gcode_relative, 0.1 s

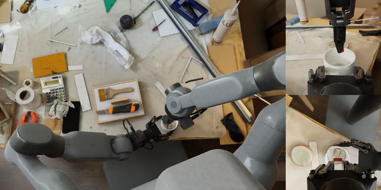R 274 -147 91, -1 0 -100, -17 99 1, 21. L 275 -152 22, 14 -86 -48, -99 -16 0, 71. Camera 127 41 1193, 26 -11 -96, -38 -93 0

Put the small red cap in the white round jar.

T1 G91 G1 X0.6 Y0.1 Z-4.3 A0.0 B-0.2 C0.2 S0.0
T2 G91 G1 X0.0 Y0.0 Z0.0 A0.0 B0.0 C0.0 S30.9
